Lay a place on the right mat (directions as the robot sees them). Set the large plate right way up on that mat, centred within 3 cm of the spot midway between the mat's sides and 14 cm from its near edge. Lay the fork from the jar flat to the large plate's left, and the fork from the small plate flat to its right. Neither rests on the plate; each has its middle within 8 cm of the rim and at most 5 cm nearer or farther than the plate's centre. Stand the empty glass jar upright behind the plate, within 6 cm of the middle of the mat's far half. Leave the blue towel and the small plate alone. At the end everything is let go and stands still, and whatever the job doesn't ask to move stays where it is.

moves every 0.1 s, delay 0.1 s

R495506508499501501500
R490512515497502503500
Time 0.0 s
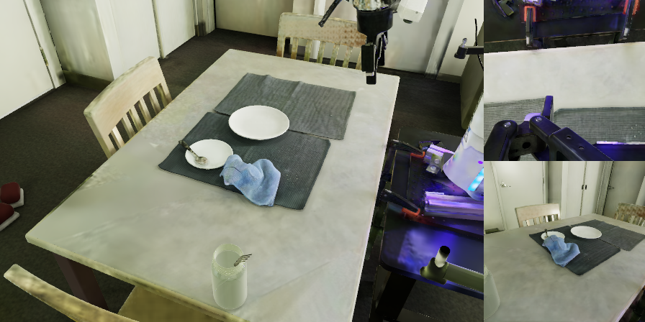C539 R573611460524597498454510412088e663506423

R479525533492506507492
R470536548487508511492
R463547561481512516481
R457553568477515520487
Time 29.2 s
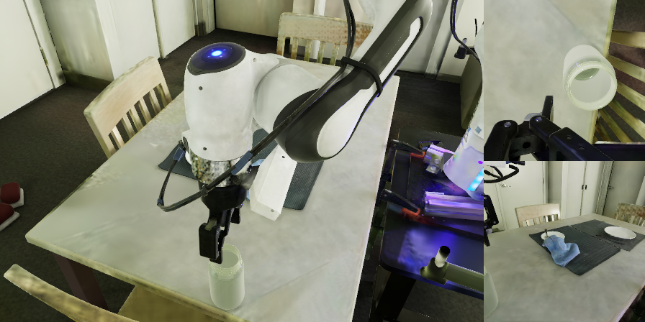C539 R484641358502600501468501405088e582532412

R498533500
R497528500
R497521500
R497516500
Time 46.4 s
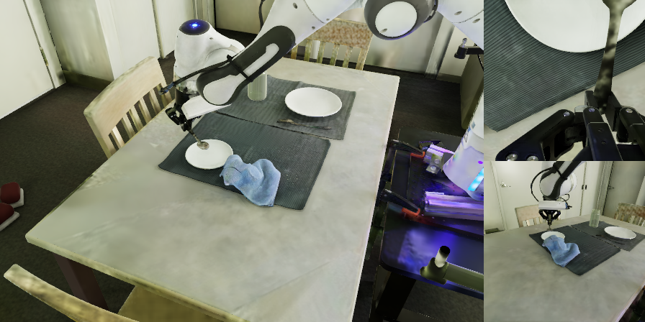C539 R452666492485596524414499448014e565555444

R595477542499547498490
R595481541499551499490
R594484540499554499490
R593487539499557499490
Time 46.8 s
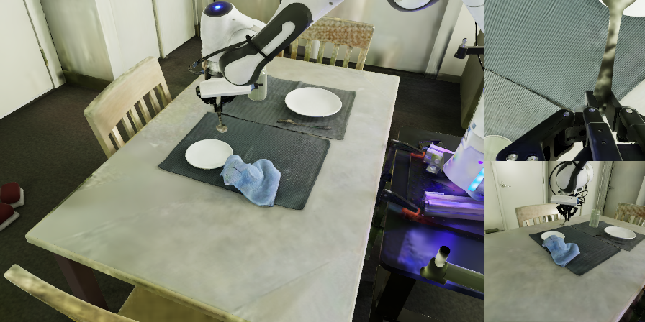C539 R476660508497596527400500491014e571542442

R590488538499559499490
R588489538500560499490
R585491538500561499490
R583492539500561499490
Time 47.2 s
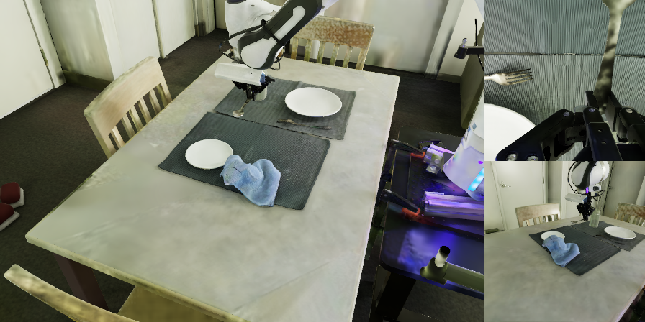C539 R506658524515596523415500553014e576535444

R581494539500560500490
R579495541500559500490
R579497542500557500490
R577499542500556500490
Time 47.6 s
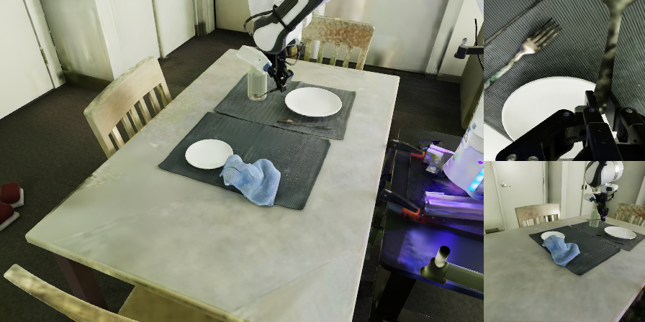C539 R532658537525596511459500591014e578534449

R576502543500553499490
R574505544500550499490
R573511545500545498490
R572516546500541498490
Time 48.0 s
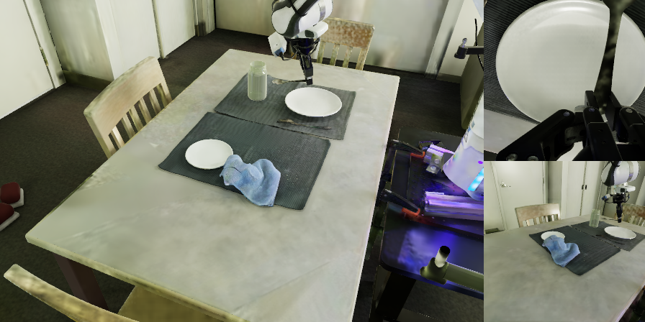C539 R553659549525597498502501600014e580534457

R565523543500531497490
R558527541500523497490
R539531532501514497490
R523533526501508498490
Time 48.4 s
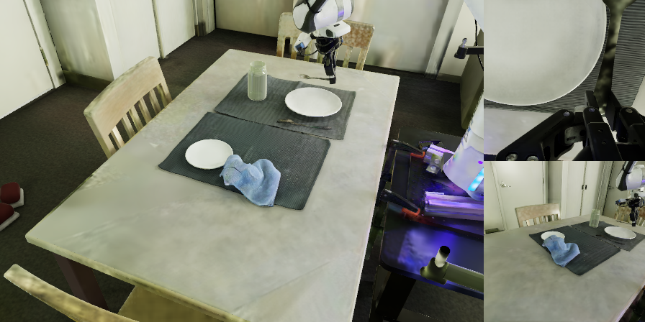C539 R576666560524597490532502595014e582538468

R506533518501503498490
R496531513
R492525511
R491520511
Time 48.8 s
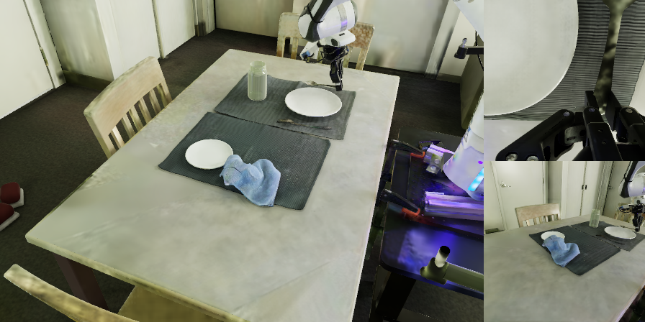C539 R582675563525596488537502593014e581544473

R492512511
R493507512
R494503511
R494502511
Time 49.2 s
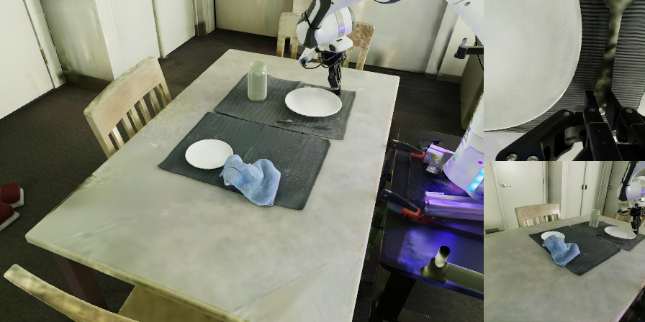C539 R581678563526596489536501593014e579547474

R494502510
R494502509
R495502508
R497502505
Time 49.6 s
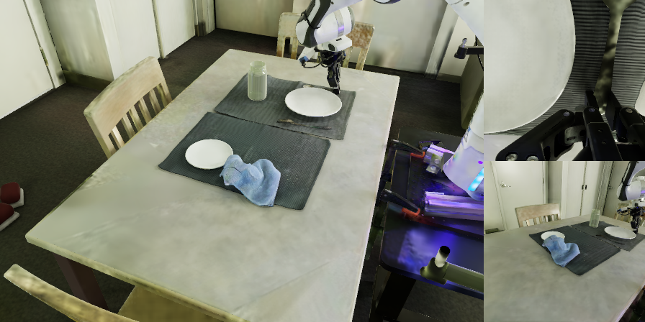C539 R580678565525596490536501593014e580547475

R499501503
R499501500
hold
R500500497
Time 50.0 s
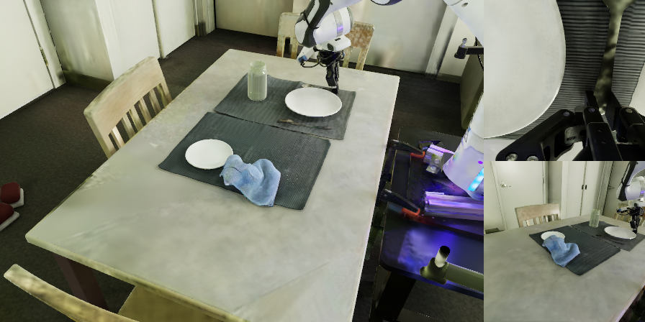C539 R580679566525596490536500593014e580548476

R501500497
R501500497
R501500497
R501500497
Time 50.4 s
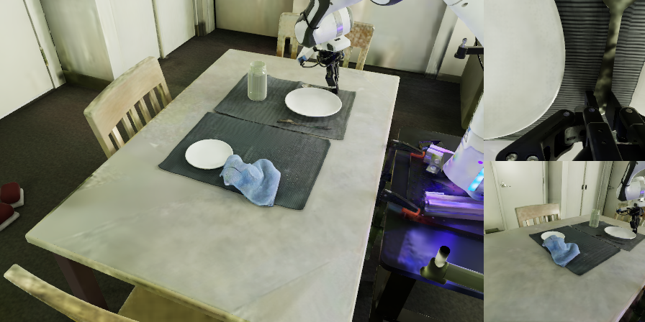C539 R580679566525596490536500593014e580548476

R501500497
R501500498
R501500498
hold
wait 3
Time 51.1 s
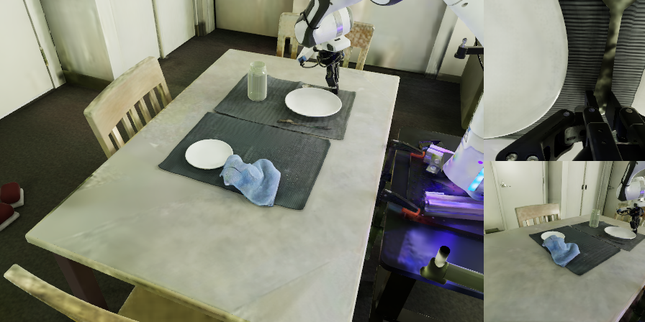C539 R580679566525596489537501593014e580548476

hold
R500499500500500500519
R500499500500500500519
R500499500500500500519
R500499501501500500510
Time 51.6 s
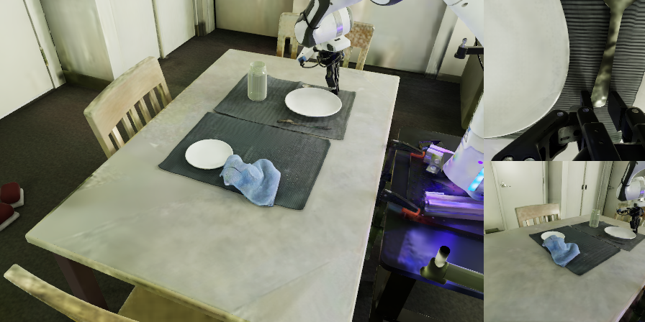C539 R580679565525596489537501593033e580548476

hold
hold
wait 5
R500487501
R501476501
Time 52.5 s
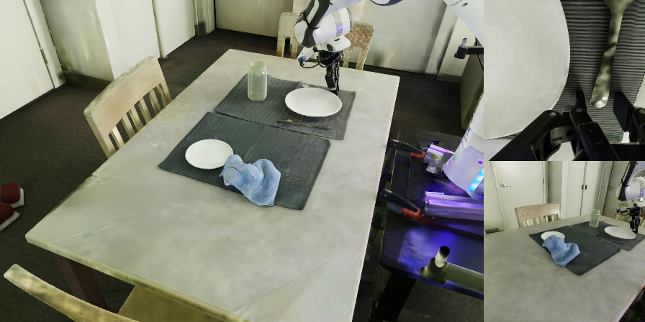C539 R580679566525596489537501593034e580547475

R501451500500500500533
R501430497500500500533
R501422493498500501540
R500422488497500501540
